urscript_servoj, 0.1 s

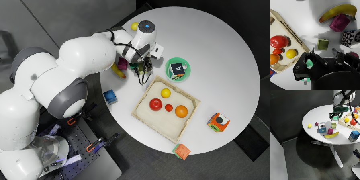R joints 4 39 3 -100 -4 139 29, 663 75 101, 0 0 -100, 33 94 0, 78. Camera 340 -255 1063, 18 24 -95, 78 -63 -1
servoj([0.0647, 0.6888, 0.0522, -1.7374, -0.0635, 2.4231, 0.5009])
rq_move(30)

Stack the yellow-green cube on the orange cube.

servoj([0.0867, 0.7003, 0.0406, -1.7373, -0.0518, 2.4352, 0.5668])
